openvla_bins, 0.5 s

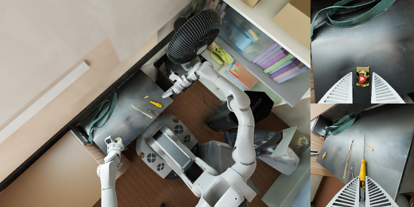R 68 -58 1247, -65 47 60, 27 -60 75, 10. L -282 278 1207, -17 -9 98, 87 -49 10, 40. Camera 1300, 0 -21 -98

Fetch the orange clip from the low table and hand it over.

109 141 118 119 128 132 14 128 128 128 128 128 128 86
